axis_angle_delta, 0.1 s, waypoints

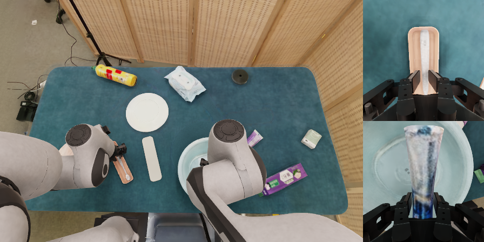R 238 -133 127, -17 -8 -98, -21 -97 12, 35. L 300 286 32, 1 0 -100, 55 -84 0, 20. Camera 148 -10 871, 37 3 -93, 4 -100 -1

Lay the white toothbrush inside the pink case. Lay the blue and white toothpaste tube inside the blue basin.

right position: -0.1 0.2 -5.7; rotation: 0.17 -0.16 0.97 0.7; gripper: 0.0
left position: -0.4 -0.1 1.4; rotation: 0.09 0.81 -0.57 0.8; gripper: 1.8
